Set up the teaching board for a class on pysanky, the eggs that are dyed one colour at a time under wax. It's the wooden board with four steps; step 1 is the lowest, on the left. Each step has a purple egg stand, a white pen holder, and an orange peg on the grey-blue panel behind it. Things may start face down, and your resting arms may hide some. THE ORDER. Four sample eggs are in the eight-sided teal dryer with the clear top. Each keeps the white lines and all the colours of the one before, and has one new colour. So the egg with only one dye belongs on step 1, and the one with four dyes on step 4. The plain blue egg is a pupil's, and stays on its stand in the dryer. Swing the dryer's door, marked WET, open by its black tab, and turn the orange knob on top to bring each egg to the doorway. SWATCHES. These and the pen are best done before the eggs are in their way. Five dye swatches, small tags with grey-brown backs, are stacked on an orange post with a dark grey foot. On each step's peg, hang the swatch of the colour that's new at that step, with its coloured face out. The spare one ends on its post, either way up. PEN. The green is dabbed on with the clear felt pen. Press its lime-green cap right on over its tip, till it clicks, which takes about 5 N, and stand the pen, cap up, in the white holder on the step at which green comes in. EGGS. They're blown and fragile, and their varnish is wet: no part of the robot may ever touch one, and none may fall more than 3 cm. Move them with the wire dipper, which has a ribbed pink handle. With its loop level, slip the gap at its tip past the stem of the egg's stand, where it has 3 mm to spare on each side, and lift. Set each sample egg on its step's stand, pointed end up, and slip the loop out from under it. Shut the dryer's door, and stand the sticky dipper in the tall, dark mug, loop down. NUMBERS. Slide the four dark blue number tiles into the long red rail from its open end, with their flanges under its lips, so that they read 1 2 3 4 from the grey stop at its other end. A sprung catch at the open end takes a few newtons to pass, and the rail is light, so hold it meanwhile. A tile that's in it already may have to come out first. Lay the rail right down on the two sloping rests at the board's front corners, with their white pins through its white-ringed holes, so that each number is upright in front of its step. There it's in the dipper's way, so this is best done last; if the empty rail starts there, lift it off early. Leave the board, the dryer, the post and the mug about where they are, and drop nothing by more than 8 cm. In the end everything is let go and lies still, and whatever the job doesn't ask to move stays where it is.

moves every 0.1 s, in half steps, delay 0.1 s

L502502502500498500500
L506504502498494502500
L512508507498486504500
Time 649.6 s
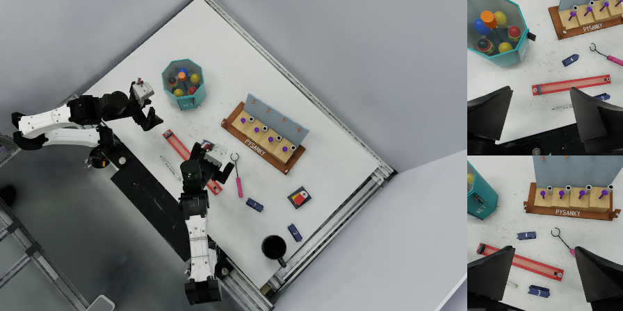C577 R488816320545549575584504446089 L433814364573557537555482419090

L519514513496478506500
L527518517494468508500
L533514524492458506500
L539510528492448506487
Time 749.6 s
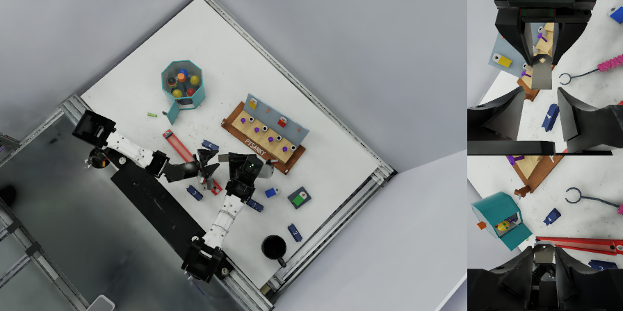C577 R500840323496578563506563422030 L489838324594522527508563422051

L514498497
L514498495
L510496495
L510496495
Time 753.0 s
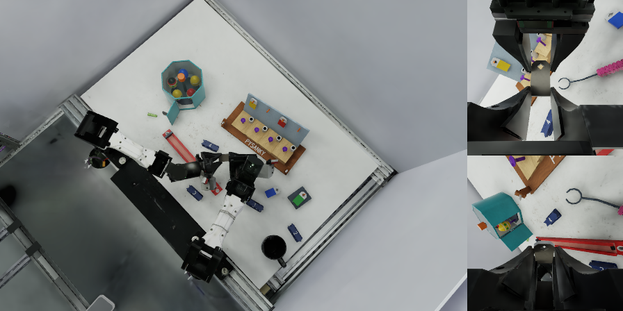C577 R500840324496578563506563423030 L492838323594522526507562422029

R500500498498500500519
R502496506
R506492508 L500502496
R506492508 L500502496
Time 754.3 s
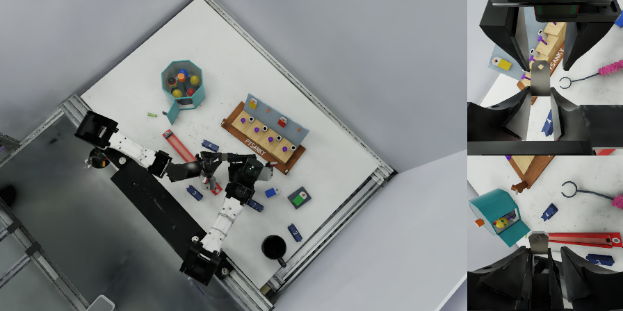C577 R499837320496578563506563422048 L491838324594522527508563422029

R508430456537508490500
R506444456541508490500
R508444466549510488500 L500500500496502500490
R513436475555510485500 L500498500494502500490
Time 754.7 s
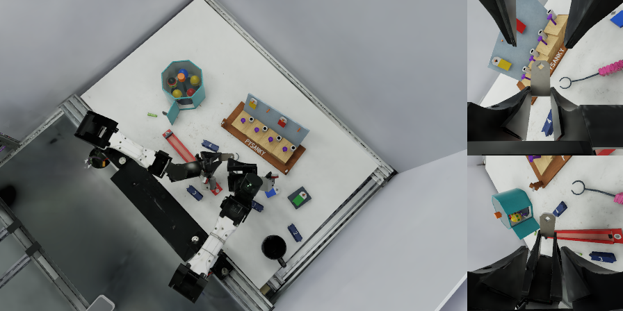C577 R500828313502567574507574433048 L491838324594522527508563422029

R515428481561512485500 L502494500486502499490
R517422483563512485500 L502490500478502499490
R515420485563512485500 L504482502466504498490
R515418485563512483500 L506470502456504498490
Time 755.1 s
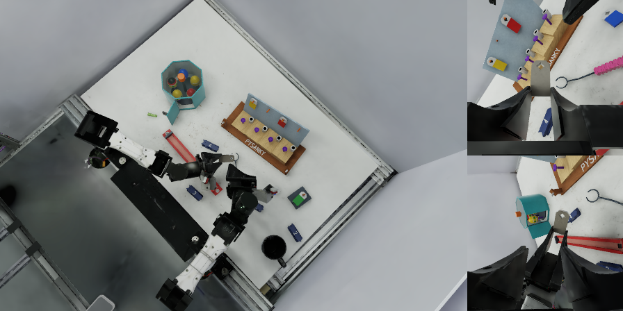C577 R501821308511547588509587452048 L492839323594524524505560420029

R514420491561510485500 L508454500446506495490
R516424497557510485500 L512446495438506493490
R518432509549508488500 L515442489434508493490
R517440515541506490500 L517440485432508493490
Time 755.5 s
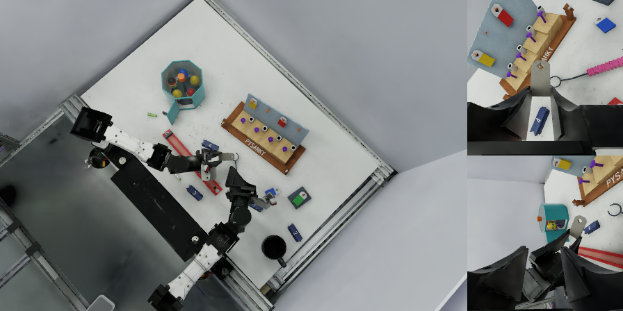C577 R502814306518524596513596474048 L492839325594530517503542409029

R517450519532506492500 L517440485432510493490
R517462523524506493500 L517438483430510492490
R515472521518506495500 L515436483430510492490
R511482519512506497500 L515434481430510492490
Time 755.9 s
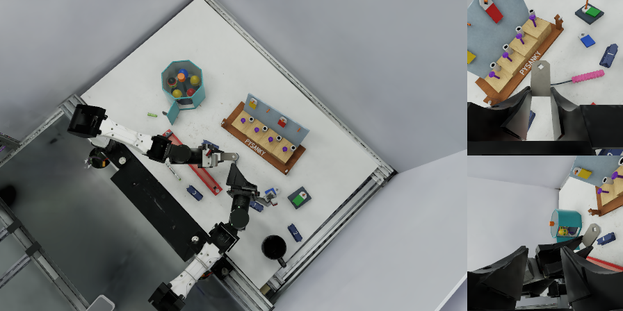C577 R503809309519511598516598486048 L494836325594534506501515401029

R512484509510506499500 L515430481430510492490
R510484503510506499500 L515428481430510490490
R510482499510506497500 L515424481430512490490
R510484499508506498500 L513422481432512491490
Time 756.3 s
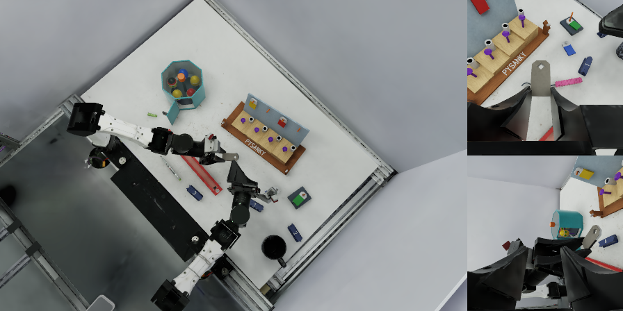C577 R504809311518510598516598487048 L495834325593535493499485401029

R508488498508506498500 L515416481433512489490
R508488498508506498500 L515412481433512487490
R508490498506506498500 L515412481431512486490
R506494498504504500500 L519410483431512484490
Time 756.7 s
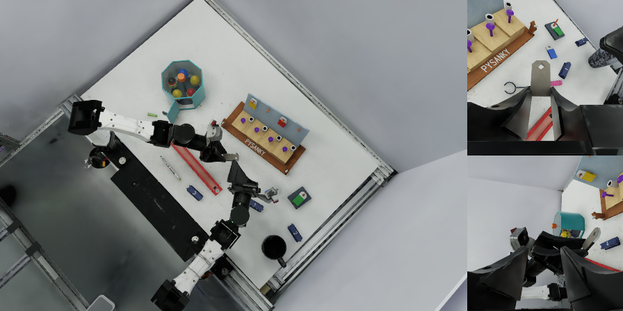C577 R504808311519509598516598488048 L496833325592534483497461408029

R504496498 L521410483431510484490
L521414483433510485490
L521420483435512487490
L521424485435512487490
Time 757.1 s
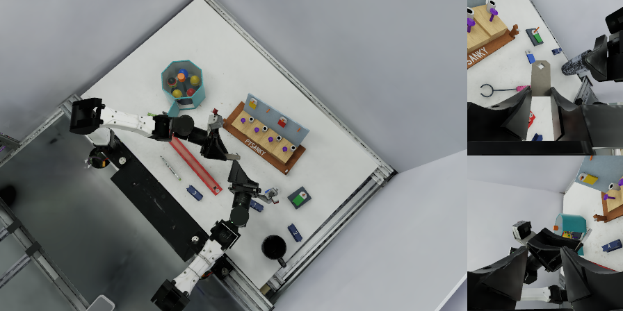C577 R505807311521507598516598490048 L497826324592525471495432427029

L521424489435512487490
L521424489435512487490
L518422491435512487490
L516422491435512487490
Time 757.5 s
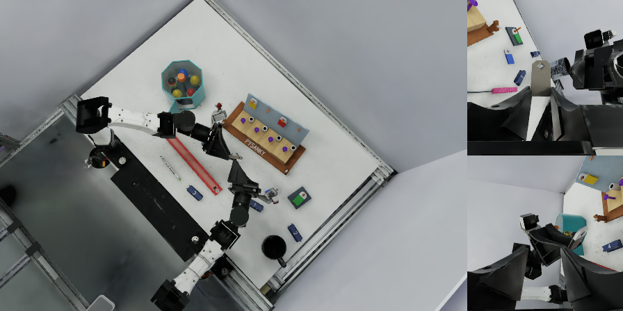C577 R505807311521507598516598490048 L500823323592515463494414450029

L514420493435510487490
L512422497439510487490
L510430497453508486490
L508432500457508486490
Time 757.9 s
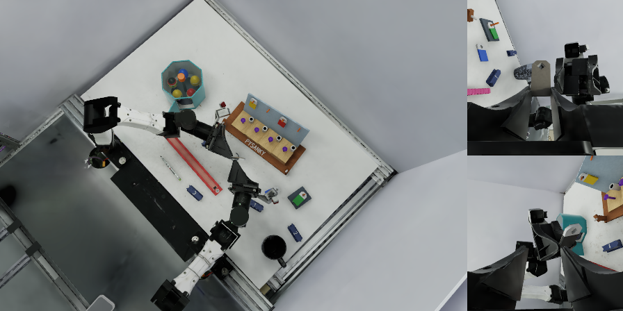C577 R505807311521507598516598490048 L502819322590504458493403477029

L508434500457506486490
L506440502465506486490
L506444502467506488490
L506446504469506488490
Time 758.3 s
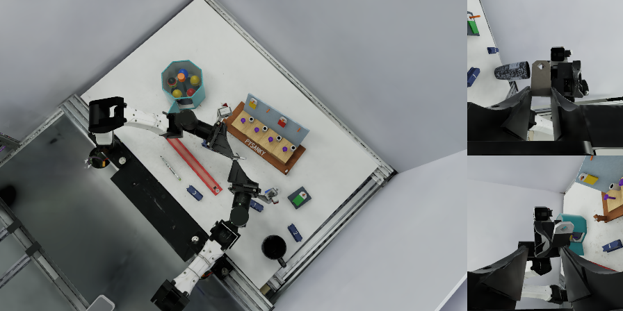C577 R505807311521507598516598490048 L503816321590495456492400495029

L506448504473504489490
L506452504479502487490
L506454504487502487490
L504456504491500488490
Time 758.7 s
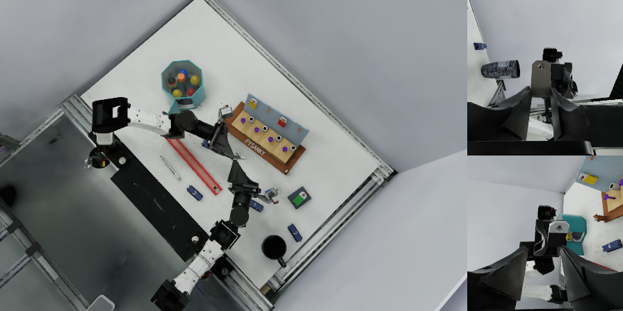C577 R505807311521507598516598490048 L503814321589490455492401507029

L506460504495500488490
L506464504497500488490
L506466504497500488490
L504470504499500490490
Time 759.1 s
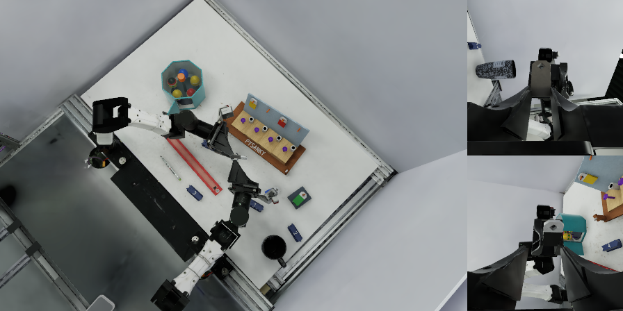C577 R505807311521507598516598490048 L503812321589488455491401509029

L502482504498498494490
L502492504
hold
hold
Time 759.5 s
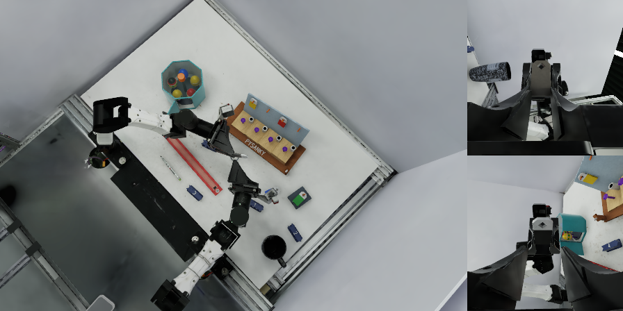C577 R505807311521507598516598490048 L504809321588484455487401510029

hold
R500500502
R500500504
R502500508
R503498512
R507498520
R507494526502498498500
R507488522
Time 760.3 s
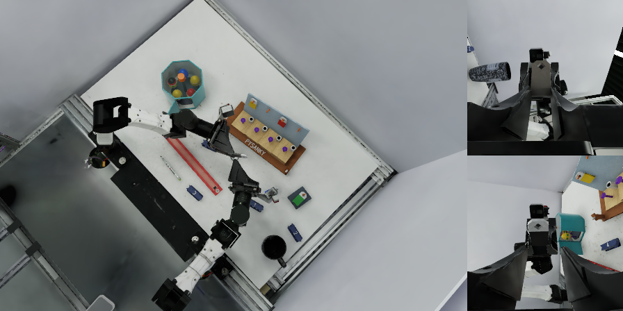C577 R505809312520509597514598488048 L504809321588484455487401510029

R507478520506500492500
R505468520508500492500
R505466522509500490500
R507466524508500492500
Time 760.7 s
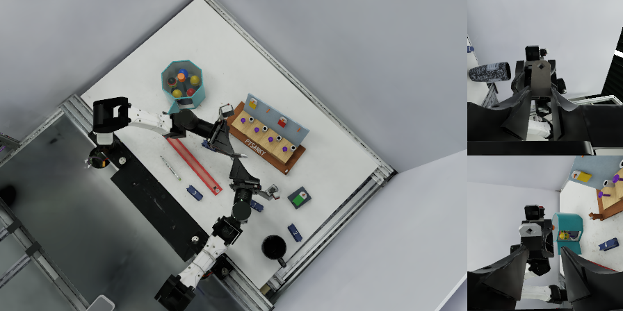C577 R506812315519511597513598486048 L504809321588484456487401510029

R509462522509500490500
R507458520511500491500
R505458516511500491500
R503460514511500491500
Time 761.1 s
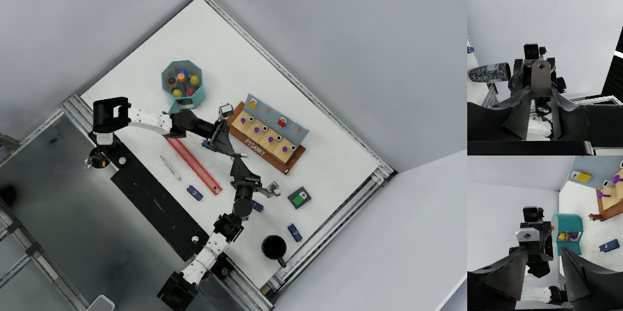C577 R506812317519512597513598486048 L504809322588484456487401510029

R503462512511500491500
R503462510509500490500
R503462510509500490500 L498502496
R503462510509500490500 L498502496
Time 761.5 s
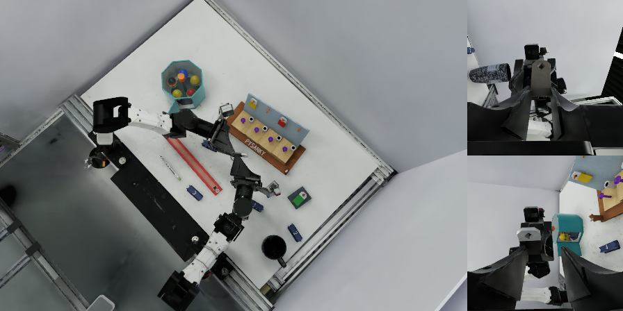C577 R506812317519511598513598486048 L504809322589484457487401510029

R504466508508500492500 L496500496
R502480504506500494500 L496500496
R502492502 L496502496
L496500496
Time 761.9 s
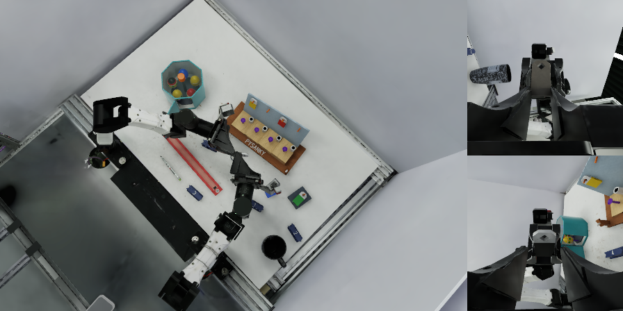C577 R507807318519506598517598490048 L504809322589484457487401510029

R500504500 L496500496
R500504500
hold
hold
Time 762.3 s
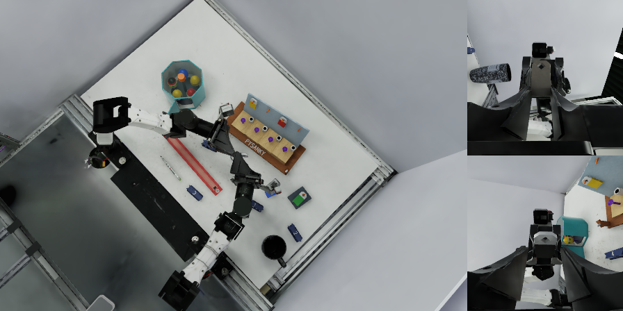C577 R507807318519506598517598490048 L504809322589484457487401510029

hold
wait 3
R500502500498500502460
R500504500498500502460
R500502500498500502465
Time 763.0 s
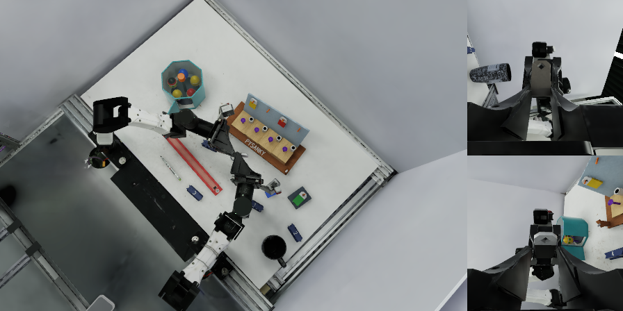C577 R507807318519506598517598490033 L504809322589484456487401510029

R498502500500500502472
R498500500500500502472
R500502500500500502472
hold
R500502500
R498500500
R500502500
R498502500 L500502500500500500520
L500502500500500500520
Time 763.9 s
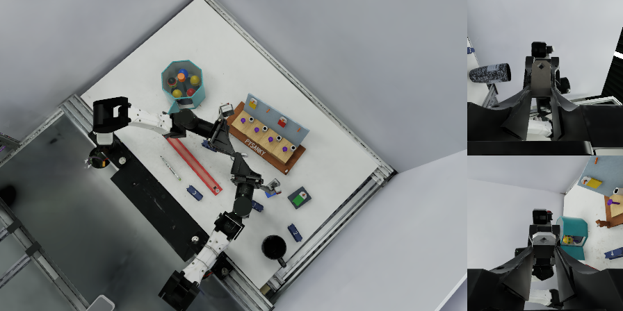C577 R507807318519506598517598490029 L504809322589484456487401510029

R500502500 L500502500500500500519
R500500498
hold
hold
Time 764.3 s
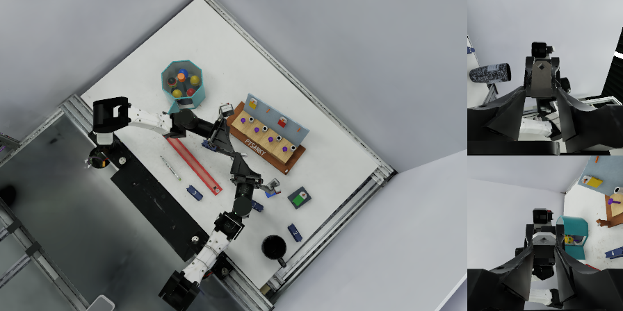C577 R506807318519507598517598490029 L504809322589484456487401510048

hold
L496500502
L494502504
L484502509
L473500511
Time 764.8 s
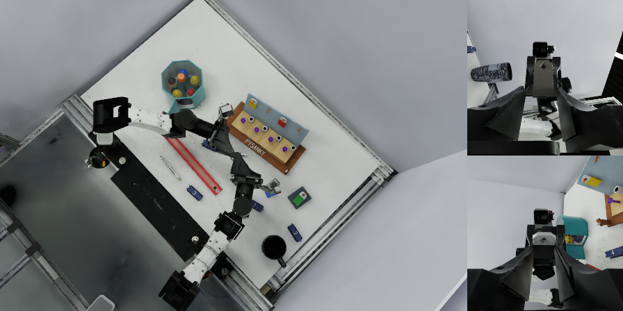C577 R506807318519507598516598490029 L504810322589485456488401510048

L463494518
R502496498 L459490522500500494500
R502496498 L461488522500502494500
L463486518500502492500
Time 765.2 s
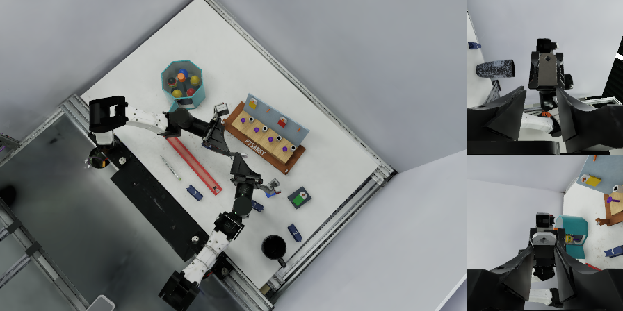C577 R506808318519508598516598489029 L499813324589487457490401510048

L469484512500502492500
L476484509500502492500
R502498502500500496490 L486482505500502494500
R504500502 L492482504498502494500
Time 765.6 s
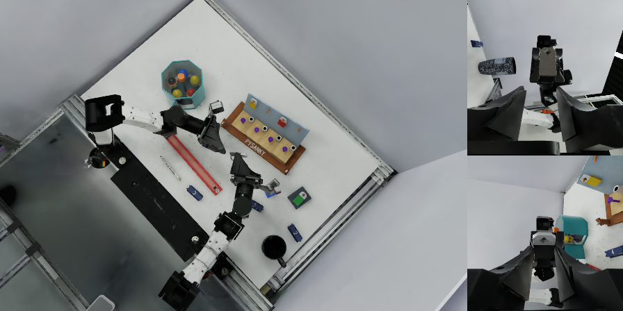C577 R506807318519507598516598490029 L495813326589486457489401509048

R512504507492500492490 L494484504
R518508509489498487490 L496486502
R531516516479498481490 L496486502
R541522520473498477490 L496488504
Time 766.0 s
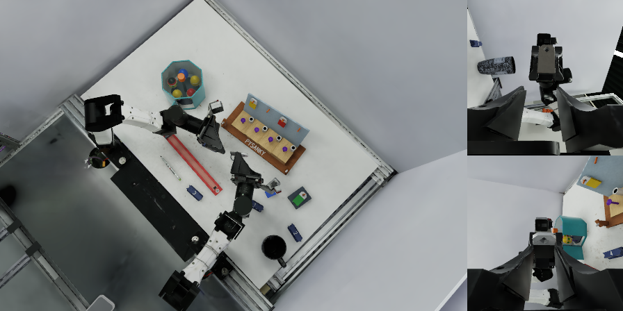C577 R507807319519508598519597488029 L494812326589486456489401509048

R551530525465496470490 L496488504
R553538525460492466490 L498490502
R557544525454492462490 L498492500
R557550523452490459490 L498496498
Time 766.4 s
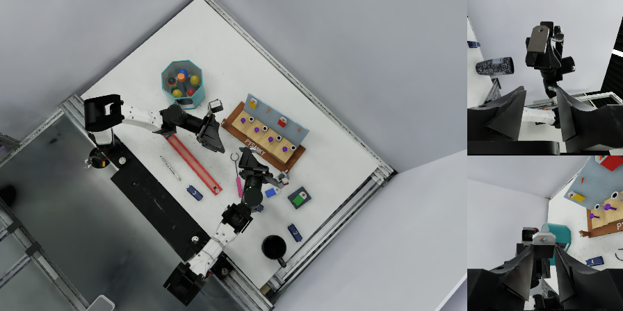C577 R516808323522517596531592476029 L494811327588484456487401509048

R555554523450490459490
R559556519448492459490
R561556517448494459490
R563556515448494459490
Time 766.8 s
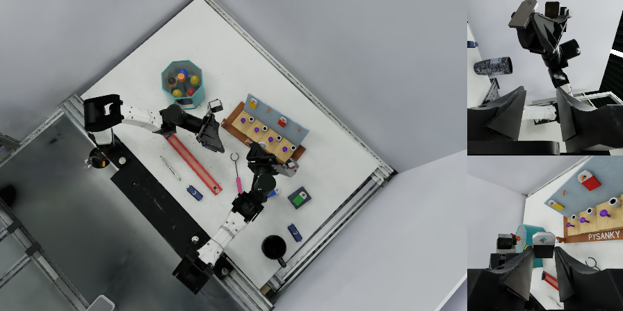C577 R524813328523532592549578461029 L494810327588483456487401510048

R563556515448494459490
R563556515448494459490
R563556515446494459490
R559554515446494459490
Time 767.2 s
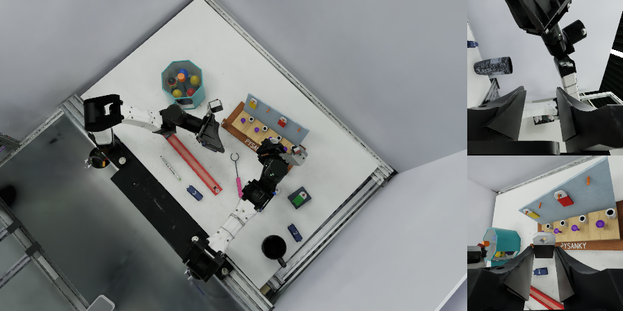C577 R536817332530544584562558448029 L494810327588484456487401510048

R555552517446494461490
R555552515446494461490
R557550515448494461490
R557550513450494463490
